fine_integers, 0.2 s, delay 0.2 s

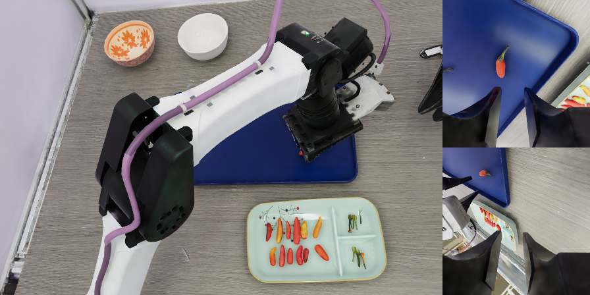R 371 -179 112, 5 66 -75, -2 -75 -66, 27. L 332 12 50, 5 -14 -99, -89 -46 2, 30. Camera 0 0 704, 44 22 -87, 10 -97 -20
37063,-17929,11229,-24234,468,-521,2688,33202,1168,5016,25940,-15838,1758,3032

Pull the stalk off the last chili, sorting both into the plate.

37063,-17929,11229,-24234,468,-521,2786,34856,1590,5260,25426,-16835,1944,3169
